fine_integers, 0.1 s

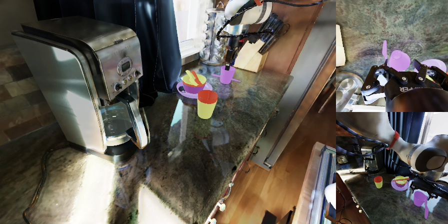R 581 -333 90, -2 1 -100, -16 99 1, 88. Camera 242 518 426, 55 -58 -60, -73 -68 0
58106,-33254,9017,2588,-31148,-200,8765

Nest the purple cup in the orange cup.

58667,-33479,7786,2610,-31301,-40,8800
